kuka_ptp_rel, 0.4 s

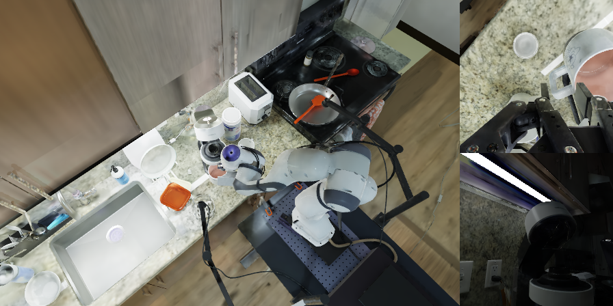R joints -9 -18 40 -155 -3 144 75, 383 172 230, 17 -16 -97, 68 73 0, 34. Camera -83 552 1556, 37 -29 -89, -63 -77 -1

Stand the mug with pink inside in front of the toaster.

PTP_REL {A1 -15.34, A2 10.46, A3 15.72, A4 3.03, A5 -27.21, A6 5.57, A7 24.77}
GRIP(34.1)
